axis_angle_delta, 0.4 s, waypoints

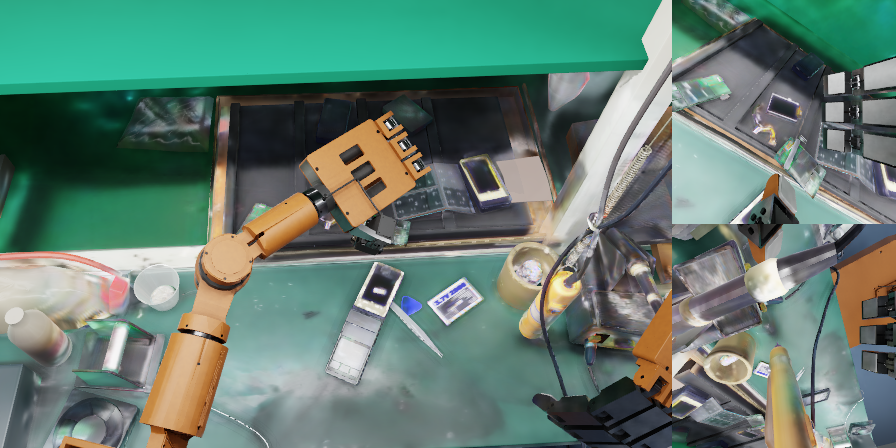R 323 -431 125, 56 2 -83, 1 -100 -2, 114, tips -129 -30 147, -227 -163 111, -204 -195 108, -175 -220 96. L 588 -62 151, 12 34 -93, 99 -10 9, 69, tips -134 53 133, -161 132 129, -137 160 128, -110 183 117. Camera 66 14 938, 54 -3 -84, -6 -100 0

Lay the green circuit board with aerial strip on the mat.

right position: 0.0 0.0 0.0; rotation: -0.17 0.35 0.92 0.1; index: 0.0 0.0 0.0; middle: 0.1 0.1 0.1; ring: 0.0 0.0 0.0
left position: 1.3 -2.4 -3.6; rotation: 0.83 -0.22 0.51 0.6; gripper: 6.8; thumb: 0.0 0.0 0.0; index: -0.1 0.0 0.0; middle: 0.0 0.0 0.0; ring: 0.0 0.0 0.0
